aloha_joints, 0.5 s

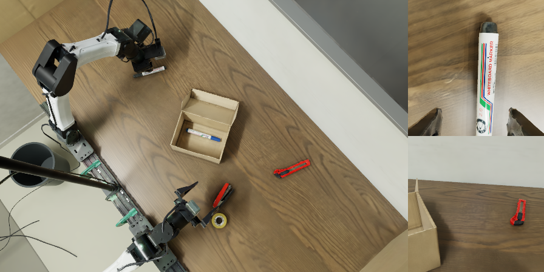R joints -1 1 0 -4 -3 -5, 247 -250 185, 99 4 -11, 4 -100 7, 97. L joints 9 112 75 -38 9 31, 405 298 54, 25 -10 -96, -38 -93 -1, 40. Camera 215 -277 1225, 15 17 -97, 77 -64 0
[0.152, 1.949, 1.304, -0.671, 0.149, 0.535, 0.41, -0.010, 0.025, 0.003, -0.070, -0.057, -0.088, 1.00]

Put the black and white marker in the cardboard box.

[0.147, 2.010, 1.250, -0.595, 0.149, 0.530, 0.41, -0.010, 0.025, 0.003, -0.070, -0.057, -0.088, 1.00]
